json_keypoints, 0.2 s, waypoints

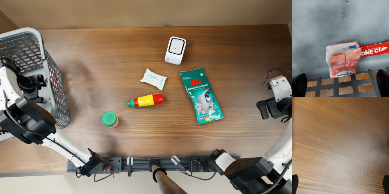R 235 -453 234, 47 -14 -87, 30 -90 31, 103. L 318 505 114, 2 -10 -99, 99 14 0, 80. Camera 37 37 912, 31 0 -95, -1 -100 0
{"right": {"points": [178.9, -435.3, 339.2, 216.7, -397.1, 215.6, 252.9, -508.1, 253.3]}, "left": {"points": [316.5, 517.8, 233.4, 368.0, 512.4, 114.0, 268.7, 498.0, 114.0]}}

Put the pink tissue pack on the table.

{"right": {"points": [178.6, -435.5, 339.1, 216.6, -397.3, 215.5, 252.7, -508.5, 253.3]}, "left": {"points": [319.2, 515.3, 225.9, 368.5, 509.6, 105.5, 268.7, 494.6, 107.7]}}
